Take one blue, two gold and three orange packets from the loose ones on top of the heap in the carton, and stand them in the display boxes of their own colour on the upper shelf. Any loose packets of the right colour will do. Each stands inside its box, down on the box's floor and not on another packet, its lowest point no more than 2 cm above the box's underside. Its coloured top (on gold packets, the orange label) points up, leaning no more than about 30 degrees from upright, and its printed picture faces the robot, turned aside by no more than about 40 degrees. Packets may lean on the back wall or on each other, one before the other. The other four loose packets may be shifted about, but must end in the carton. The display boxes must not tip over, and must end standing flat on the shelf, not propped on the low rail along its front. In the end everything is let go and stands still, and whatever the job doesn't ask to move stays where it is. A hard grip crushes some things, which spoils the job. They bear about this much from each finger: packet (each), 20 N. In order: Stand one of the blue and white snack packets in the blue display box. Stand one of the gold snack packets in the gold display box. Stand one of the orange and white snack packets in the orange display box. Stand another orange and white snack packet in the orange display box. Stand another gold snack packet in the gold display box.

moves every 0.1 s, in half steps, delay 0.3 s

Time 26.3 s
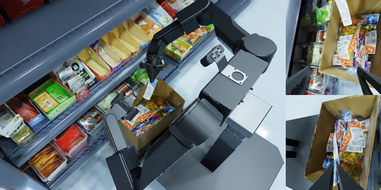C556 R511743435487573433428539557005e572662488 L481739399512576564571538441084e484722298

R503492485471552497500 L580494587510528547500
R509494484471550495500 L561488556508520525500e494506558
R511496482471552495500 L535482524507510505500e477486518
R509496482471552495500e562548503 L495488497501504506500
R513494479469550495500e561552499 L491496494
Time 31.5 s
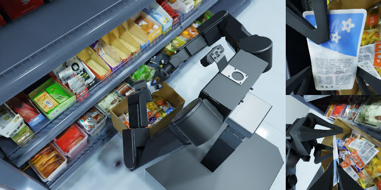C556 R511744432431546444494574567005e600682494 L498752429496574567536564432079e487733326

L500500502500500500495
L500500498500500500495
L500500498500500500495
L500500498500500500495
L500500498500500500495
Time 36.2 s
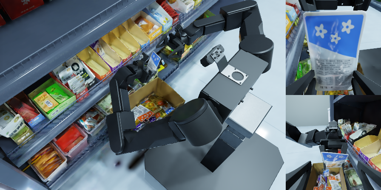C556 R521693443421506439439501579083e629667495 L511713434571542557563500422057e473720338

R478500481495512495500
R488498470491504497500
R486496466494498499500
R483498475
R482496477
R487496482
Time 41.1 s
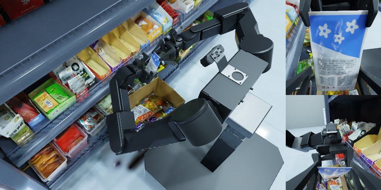C556 R514693436417506444445505583057e621670496 L511713435570542557563500422079e473720338

L504500497
L475482476
L445464453
R516502522508524499500 L430492437495490507500
R530502541516548499500 L440516437492482512500
R554496541518552499500 L464534433492482510500
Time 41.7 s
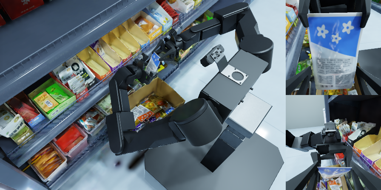C556 R514693436417506444445505583057e622670495 L509712432572541556562499421079e473719335

R551490534516550499500 L471540430491482508500
R535482549516548499500 L465536429491480508500
R522478567516548499500 L465532431492482510500
R502474593518546499500e504508497 L465534431490482510500
R487474600514540500500e494508501 L463534431490480510500
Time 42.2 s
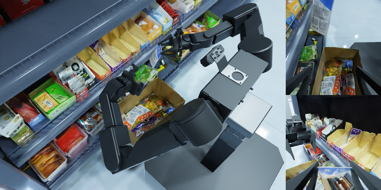C556 R519693451401512488487492599057e631670494 L496717417560549563573498431079e471715316

R465474600511530504500 L463534431492480510500
R445486589508520501500 L465536431492482510500
R432492587506512501500 L465536431489482508505
R428488584505506503500 L465534431489480508505
R454490563503508504500 L480520455495488507500
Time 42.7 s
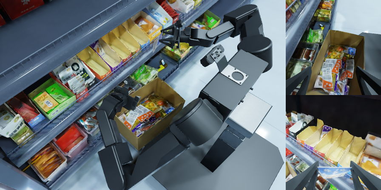C556 R519690470403514521518481596057e631671494 L486726402545559568584499445079e476713298

R479486540503508504500e488508500 L497504480
R492486514e498508500 L504496499
R494490509 L502494502
R495502505 L504494501
R495500507 L504496499
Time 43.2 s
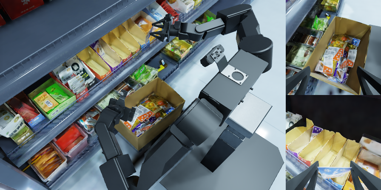C556 R509689481404513525522479595057e625672495 L480732391535564568589500454083e481710286

R495500507 L502496500
R497498507
hold
hold
hold
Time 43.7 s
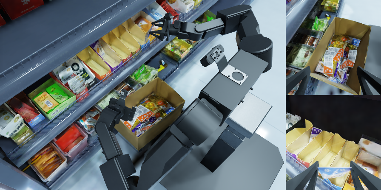C556 R508689482404513525523479595057e625672495 L480731391535564569589501454083e481710286

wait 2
R490502512
R482504524502504500500
R476510535500506498500
R475512531497504496500
R477520530495504493500
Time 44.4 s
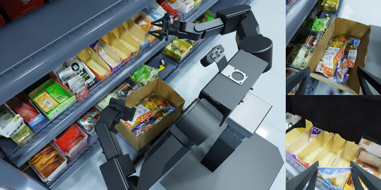C556 R507689483404513525522479595057e624673495 L480731391535564569589501454083e481710286

R479520528493502493500
R473514529492500491500
R470508536492502491500
R461496545492504491500
R458492548490502490500
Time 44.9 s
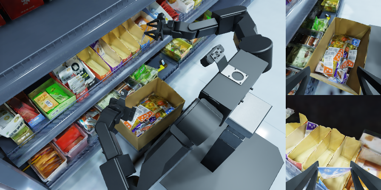C556 R502695489405520526522481596057e619674495 L480731391535564569589501454083e481710286

R455484553490504490500e464494502
R455482557490506490500e462494501
R452486551488504492500
R454488551488502490500
R457484554488506490500
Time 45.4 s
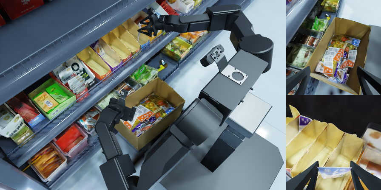C556 R492698497408533523520487597057e611673496 L480731391535564569589501454083e481710286

R459484556490508490500
R472486537493506495500
R479488532495510495500
R481496528492512491500
R474490525490512492500
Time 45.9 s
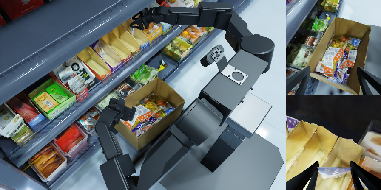C556 R482698506413544521521495598057e601670496 L480731391535564569589501454083e481710286

R475490519493510493500
R483492519495510495500e475498496
R493492516495506497500e487500496
R492490512496506499500
R492498514497506496500
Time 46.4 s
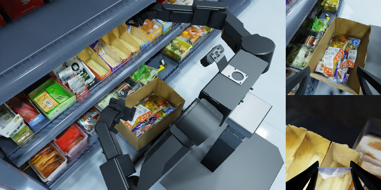C556 R477699511419553524529500596057e593669495 L480731391535564569589501454083e481710286

R488500510495506497500
R486496511495506497500
R490490512497506496500
R494486509
R497486505
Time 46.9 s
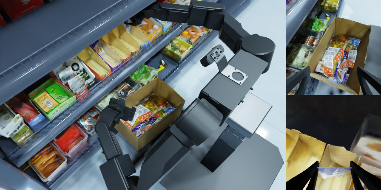C556 R475700514422557526533502594057e589669494 L480731391535564569589501454083e481710286

R498490502
R498488500
R498488500
R498490502
hold
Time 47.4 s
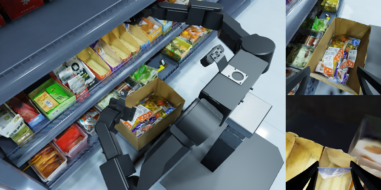C556 R474700515423558527535502594057e587669494 L480731391535564569589501454083e481710286

hold
hold
hold
hold
R500500500500500500514
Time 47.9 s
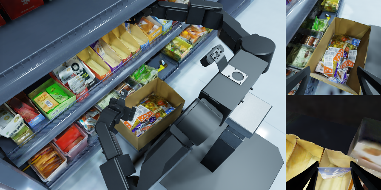C556 R474698515423558528535502594057e587668494 L480731391535564569589501454083e481710286

R500500500500500500512
R500500500500500500509
hold
hold
hold
hold
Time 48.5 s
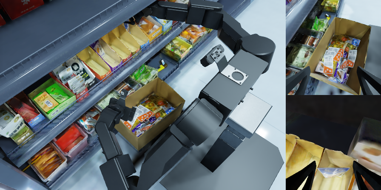C556 R474698515423558528535502594067e588668494 L480731391535564569589501454083e481710286

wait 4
R512490490505508507500
R525478479508516513500
R539478442513512516500
R552488428513512518500
R572504412513510518500
R583506404514510520500
R587506395514508520500e542560497
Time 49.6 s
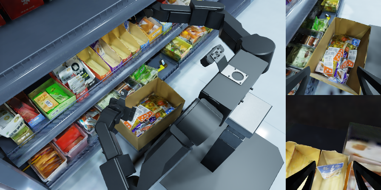C556 R479693514424549543550500587067e591669494 L480731391535564569589501454083e481710286

R586508391513508518500e527558493
R589520395504498511500
R592518400503488506500
R606522422499476496500
R606532424496462487500
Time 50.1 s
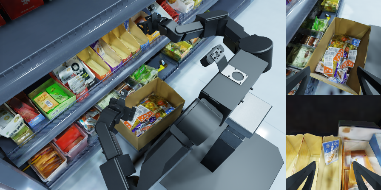C556 R498692497426528561563499577067e600680494 L480731391535564569589501454083e481710286

R612536442490458479500
R605530449490452477500e673468477
R590532456493456473500e642460475
R578548458496460466500
R547562447501462459500
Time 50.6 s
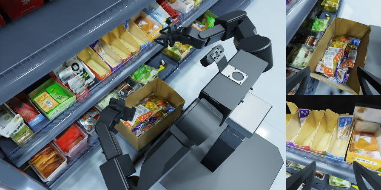C556 R519700478415539536537497593067e623679494 L480731391535564569589501454083e481710286

R532576450506468454500
R506580444512468455495
R486586444514472453495
R473592440512472451495
R473590440514472453500e380554509
